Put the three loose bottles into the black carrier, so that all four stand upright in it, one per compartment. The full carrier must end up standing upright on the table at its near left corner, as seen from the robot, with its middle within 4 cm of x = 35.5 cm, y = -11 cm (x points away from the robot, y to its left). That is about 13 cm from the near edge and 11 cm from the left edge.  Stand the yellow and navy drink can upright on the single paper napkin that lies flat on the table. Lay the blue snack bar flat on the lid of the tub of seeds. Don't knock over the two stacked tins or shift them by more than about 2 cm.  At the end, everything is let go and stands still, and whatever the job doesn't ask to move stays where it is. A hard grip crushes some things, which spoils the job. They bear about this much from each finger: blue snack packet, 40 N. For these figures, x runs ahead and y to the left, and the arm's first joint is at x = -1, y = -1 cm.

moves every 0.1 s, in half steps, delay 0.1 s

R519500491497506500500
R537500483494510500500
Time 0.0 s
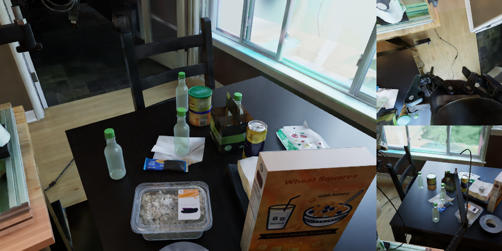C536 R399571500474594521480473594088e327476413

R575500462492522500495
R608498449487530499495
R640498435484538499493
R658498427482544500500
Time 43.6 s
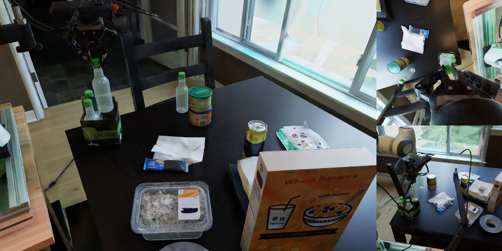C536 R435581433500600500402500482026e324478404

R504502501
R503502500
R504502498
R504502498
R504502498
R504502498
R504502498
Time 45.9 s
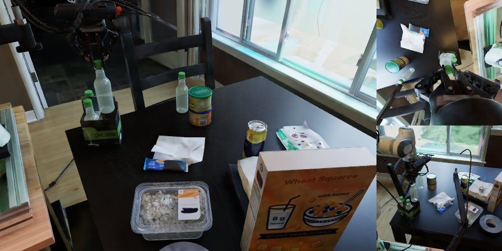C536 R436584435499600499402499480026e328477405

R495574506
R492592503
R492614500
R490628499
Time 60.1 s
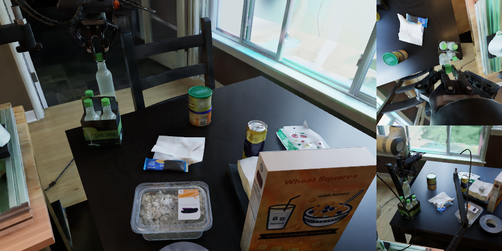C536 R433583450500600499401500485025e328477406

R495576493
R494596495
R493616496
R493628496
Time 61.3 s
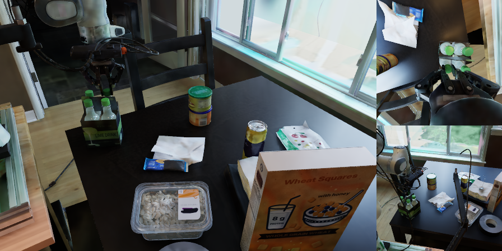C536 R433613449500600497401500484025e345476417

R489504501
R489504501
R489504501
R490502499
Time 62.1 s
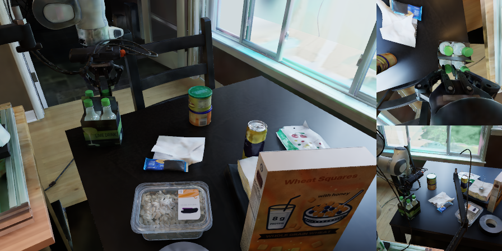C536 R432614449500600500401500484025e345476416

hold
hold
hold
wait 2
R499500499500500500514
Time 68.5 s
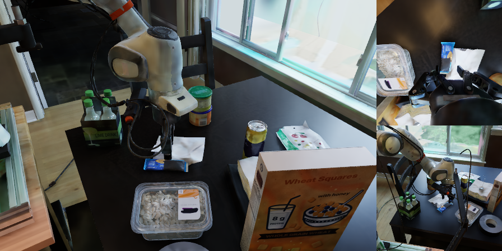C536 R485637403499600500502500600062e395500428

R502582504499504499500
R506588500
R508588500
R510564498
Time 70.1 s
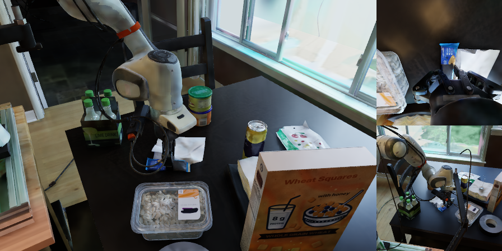C536 R487651403501600500504500600039e401507428

R500404446
R501368433500494503490
R498342425500494503490
R497348405502492504490
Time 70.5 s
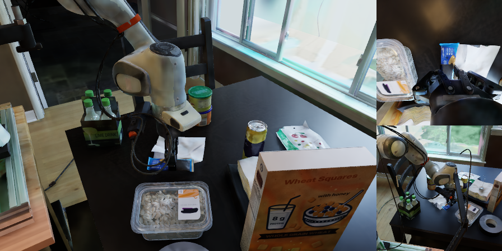C536 R490639394502600500503500600039e399504425

R494366387500492506490
R496410364499492504490
R501446350497490506490
R504482347497490506490
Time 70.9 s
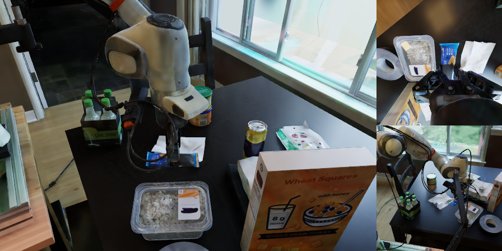C536 R492624379502600501500499600039e395500419

R509504349497490506490
R511538389497492506490
R512564430497492506490
R511564473499494504490
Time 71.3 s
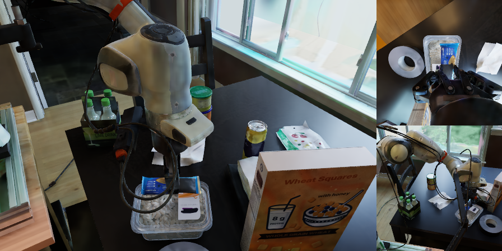C536 R492624357501600501496500600039e399504410

R513554498
R512534505
R511518502
R507510501
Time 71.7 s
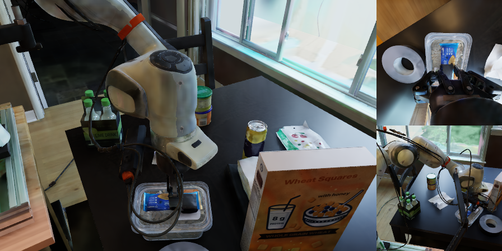C536 R493633355499600501494499600039e403510408

R503510500
R503510500
R503510500
R503510500
R503508500
R503508500
R503508500
R501508499499500499521
R501508499499500499521
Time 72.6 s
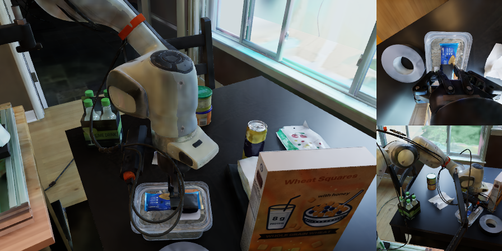C536 R493633355499600501494499600039e403510408

R501508499499500499521
R501504499499500499514
R503476500499500499505
R501452501
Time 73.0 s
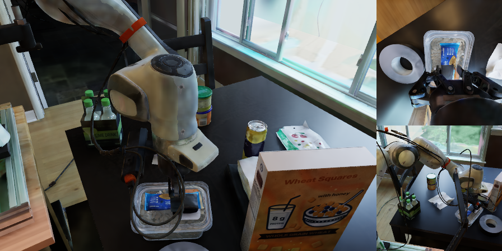C536 R494635355500600500494500600060e404511408

R522428523500502497500
R538408545500502497500
R559390575501502496507
R574384597500502494507
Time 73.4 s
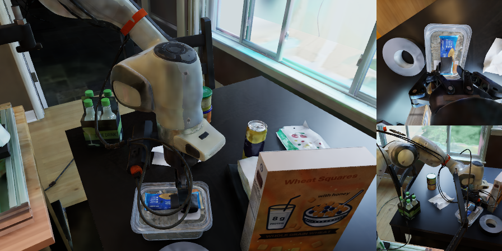C536 R499628357504600500494500600062e403510409

R585386609500502494508
R586394610498502496500
R589408607497504497507
R593420603496504496500
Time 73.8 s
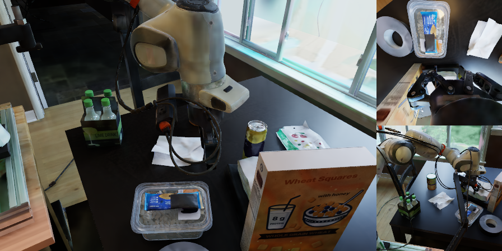C536 R515613374511599502493499600072e403508414

R601438603494504497507
R608456601494504497500
R616476602493504496508
R621490602493504496500
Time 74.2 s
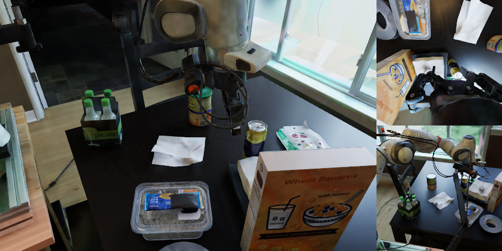C536 R531603391517599503493498600080e406513418

R611508589491504498505
R600520577490504499500
R567534545490504499500
R542544519489504501500e531598498
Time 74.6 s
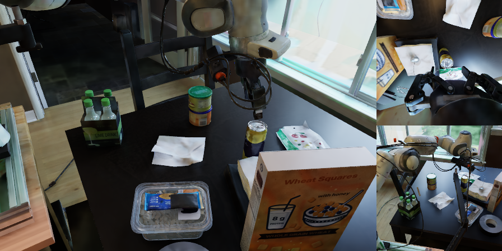C536 R546604407520598504493498600086e413528420

R517530499490504502500
R507510490492506503500
R499490489493506502500
R497482492494504503500
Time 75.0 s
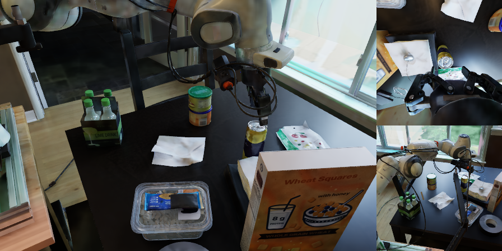C536 R550610409521598502493499600086e417538420

R494484495493504505500
R493486496493504505500
R491492498494504503500
R493498499
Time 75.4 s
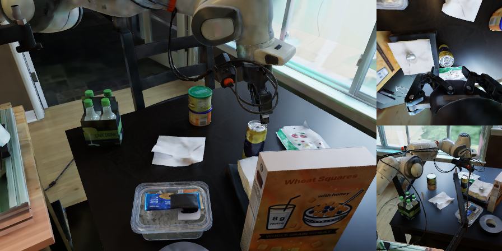C536 R551608408521598500494501600086e417539419

R493502502
R494502503
R494500503
R494500500
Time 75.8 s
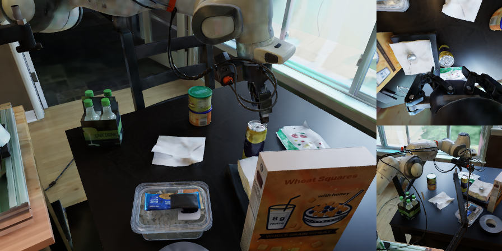C536 R550608408520598499495502600086e417539420

R496500499
R496500496e500498500
R496498496
R497498497
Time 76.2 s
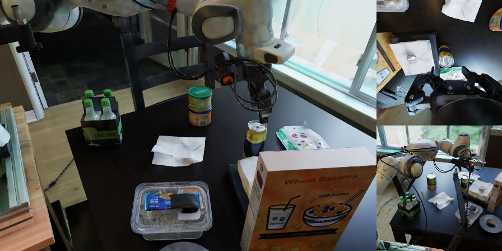C536 R550609408520598499495502600086e417538420

R499496501
R499496504
R500496503
hold
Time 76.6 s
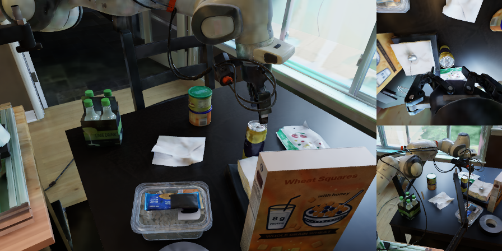C536 R550609408520598498495503600086e417538420

hold
hold
hold
hold
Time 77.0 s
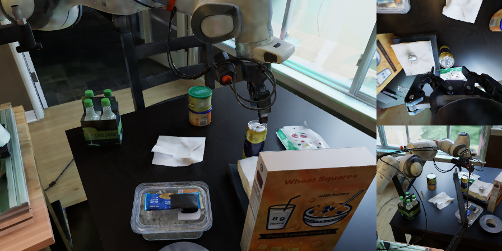C536 R550608408520598498495503600086e417537420

hold
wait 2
R500514500500498500500
R500530500500498503500
R499548499e507532495
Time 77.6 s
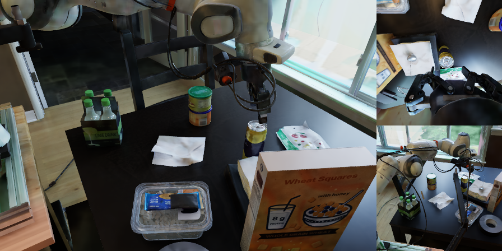C536 R549609408519598499496502600086e417538420

R501562499
R504574498500498503500
R507582498e511554494
R510574498
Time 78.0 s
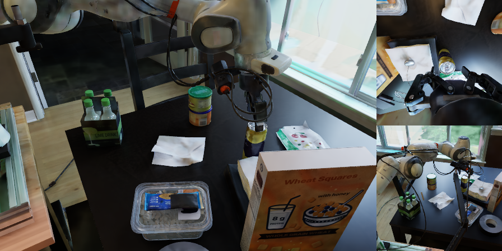C536 R548616408516599499496501600086e417540420

R515564498
R516540501
R517520502
R517506502
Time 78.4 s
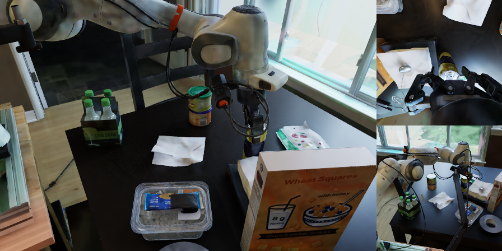C536 R547625407515599499496502600086e418544420

R519502503
R517502502501498496460
R516504503501498496460
R514504502501498496460
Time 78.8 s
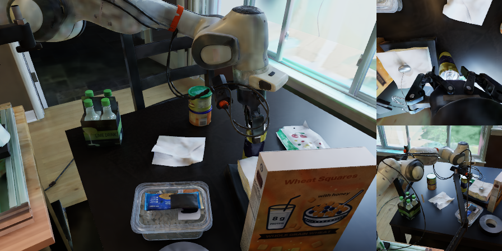C536 R547625408516599499495502600077e418545420

R513500501501498496460
R511496499501498496460
R508494500500500497460
R504472501500500497460
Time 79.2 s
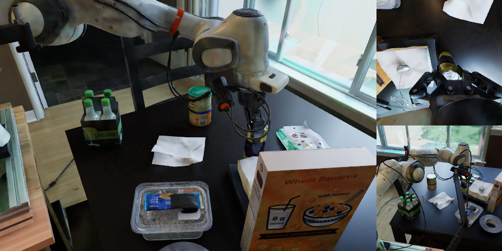C536 R549626408517599499495502600058e418546419

R503450503499500499460
R478428510
R464426510
R424410518
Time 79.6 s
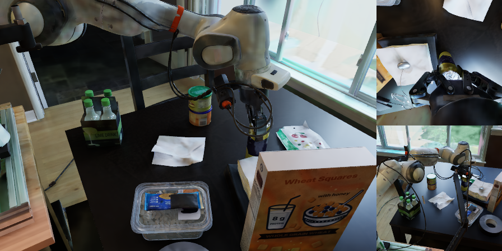C536 R550622408520598500494502600058e417542420

R378412527500500506490
R374428526502502507490
R326438531502502510490
R281472531502502515490
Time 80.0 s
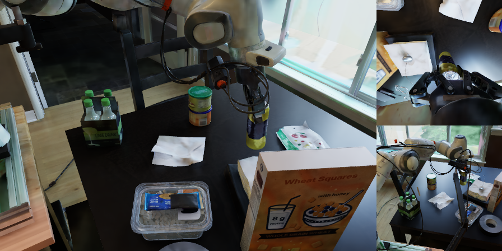C536 R545609413523597500494501600058e411525425

R251486534501502514490
R213514537502502518490
R186542537501502520490
R194580531501504520490
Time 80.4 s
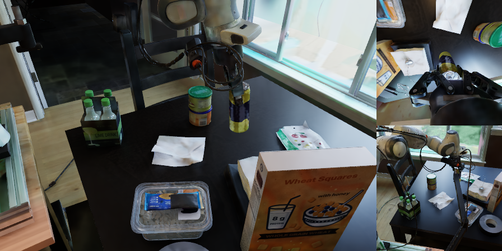C536 R532600419526597501493501600058e400507430

R208608527501504520490
R260628518502504518490
R328624506501504514490
R401582499500502506490
